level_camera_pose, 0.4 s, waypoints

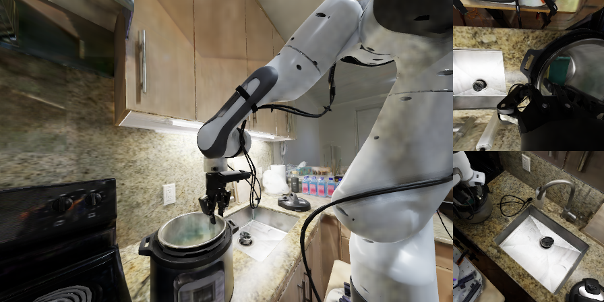R -42 230 484, 0 100 -1, -70 -1 -71, 29. Camera 582, 0 -2 100, 100 3 0
R490558371500600499430499429029

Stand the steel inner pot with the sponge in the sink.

R490556372500600500429500429000
